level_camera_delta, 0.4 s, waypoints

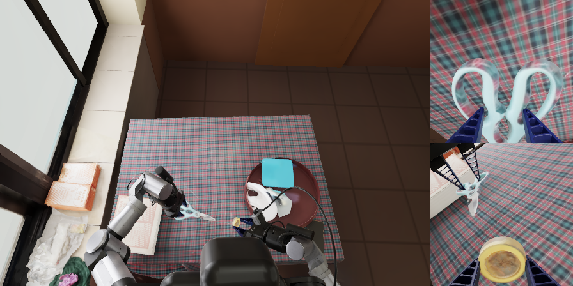R 110 1193 247, -78 45 43, 60 34 73, 44. L -127 1244 315, 27 96 -8, 30 -1 95, 40. Camera 1324, 1 88 47, 100 -1 0

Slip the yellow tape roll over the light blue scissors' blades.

R476507497504497510456 L517508506498510498460
